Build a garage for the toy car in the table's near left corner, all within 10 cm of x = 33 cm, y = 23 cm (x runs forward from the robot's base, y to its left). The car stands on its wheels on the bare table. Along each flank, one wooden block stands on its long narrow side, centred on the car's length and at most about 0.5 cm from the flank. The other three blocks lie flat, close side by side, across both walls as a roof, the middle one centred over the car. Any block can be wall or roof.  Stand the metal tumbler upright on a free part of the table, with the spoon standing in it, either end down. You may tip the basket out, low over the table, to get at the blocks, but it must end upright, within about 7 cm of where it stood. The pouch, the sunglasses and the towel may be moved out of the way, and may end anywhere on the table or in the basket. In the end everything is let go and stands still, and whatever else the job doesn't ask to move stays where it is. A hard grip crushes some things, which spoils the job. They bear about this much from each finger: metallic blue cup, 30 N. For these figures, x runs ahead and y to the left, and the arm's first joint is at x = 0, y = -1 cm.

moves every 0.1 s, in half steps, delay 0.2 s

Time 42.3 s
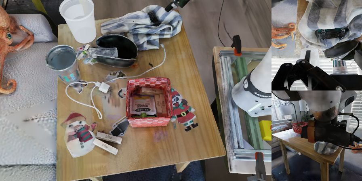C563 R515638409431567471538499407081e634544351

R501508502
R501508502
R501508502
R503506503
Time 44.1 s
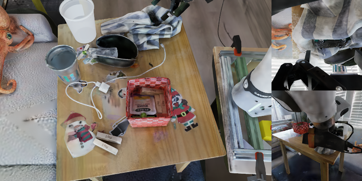C563 R511645406431567472537500407081e630543353

R483532493
R486528493
R488528495
R489530494
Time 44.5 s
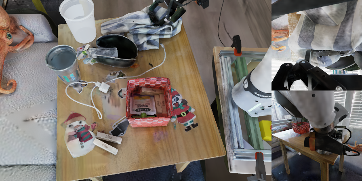C563 R509649405430566473537500407081e626542355

R491536492
R491540492
R493540492500496494500
R495540494500496494500
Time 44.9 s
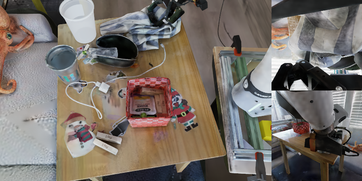C563 R508650404429565473536501407081e625542356

R498540494502496493500
R498538494501496492500
R500538494501496492500
R500538494501496492500
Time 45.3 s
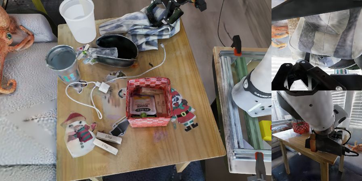C563 R507650404428564473536501407081e624542356

R500538494501496492500
R500538494501496492500
R500538494501496492500
R500538494501496492460
R500538494501496492460
R500538494501496492460
R501538492501496492460
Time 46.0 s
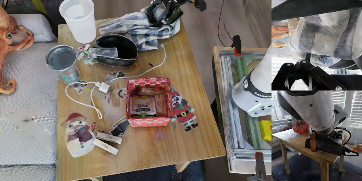C563 R507650404428564473536501407074e624542356

R501536492501496492460
R501536492501496492460
R501536492501496492490
R501536492501496492490
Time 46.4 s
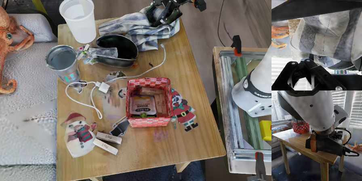C563 R507651404428564473536502407069e623542356

R501536492501496492490
R501536492501496492490
R501536492499496493490
R501536492499496493490
R501536492499496493490
R501534492499496490490
R501534492499496490490
R501534492499496490490
R501534492499496490490
R501534492499496490490
R500490482502490487490
R500446473504484483490
R498428454509474477490
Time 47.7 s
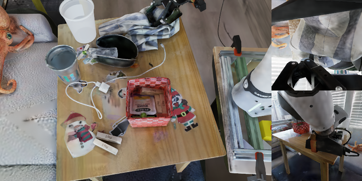C563 R507651404428564473537502407069e624542356

R494414439513466475490
R496414432515462474490
R498420430516462473490
R500428433516462470490
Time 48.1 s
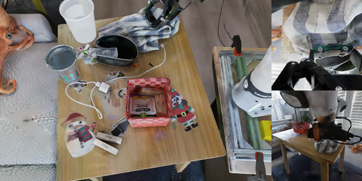C563 R506644399440573469550504413069e627542353

R500434436518462469490
R502438435521462469490
R505442432522462468490
R509454426525466471490
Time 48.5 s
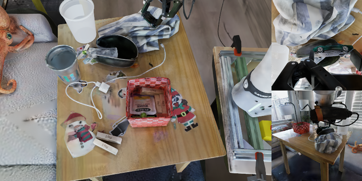C563 R505634388456583465568505427069e629542350

R513462417527470476490
R515472429524478482490
R519478425524480485490
R525482422525482486490
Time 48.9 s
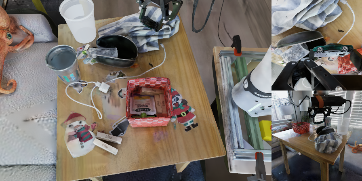C563 R504629376473591469582505443069e628542347

R528484420526482488490
R529488414529482488490
R532490411531482489490
R532490414529482491490
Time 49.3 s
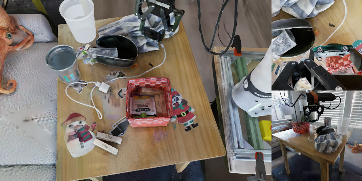C563 R505628363481595477589506454069e631543345

R533490416529482491490
R533490416530482492490
R531490420530484492490
R528488420530484492490
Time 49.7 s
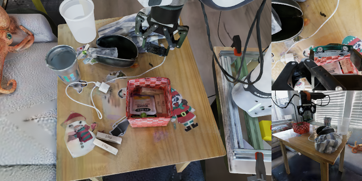C563 R508628349488598487594508468069e634544342

R528488420532484494490
R524484424532484494490
R521482421532482494490
R518480420532482494490
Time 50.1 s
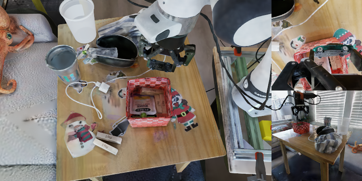C563 R512629334492600499598508481069e635545341

R516480420532484494490
R510480417532484494490
R507482414532484494490
R504482417530484492490
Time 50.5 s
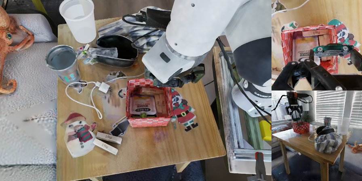C563 R515629321494599512600507495069e635545339

R507488417532486494490
R510496417536488495490
R511498427534490497490
R520514435538496501490
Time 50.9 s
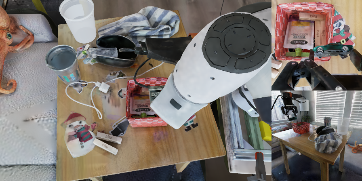C563 R518629308495597525600503508069e630544338

R525524444541500504490
R523524456538504507490
R527532458539506508490
R528536459540506510490
